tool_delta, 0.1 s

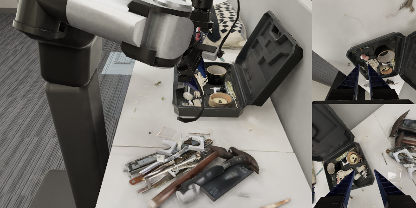R 146 513 859, 50 86 8, -44 33 -83, 62. L 173 539 1223, -8 98 -20, 91 -1 -42, 27. Camera 670, -1 57 82, 100 1 0

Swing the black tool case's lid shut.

R538506499515508480501 L524484489500500499501
